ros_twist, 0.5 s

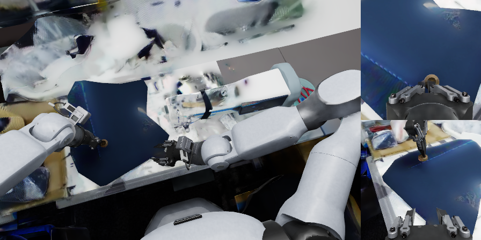R 359 53 89, 35 66 -67, 88 -47 0, 46. L 461 247 82, 14 -17 -98, -77 -64 0, 6. Camera 130 10 966, 35 -10 -93, -26 -97 0

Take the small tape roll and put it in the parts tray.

right_twist: {linear: {x: 0.000, y: 0.000, z: 0.000}, angular: {x: 0.00, y: 0.00, z: 0.00}}
right_gripper: {position: 0.046}
left_twist: {linear: {x: -0.122, y: -0.245, z: 0.003}, angular: {x: 0.00, y: 0.01, z: 0.02}}
left_gripper: {position: 0.000}
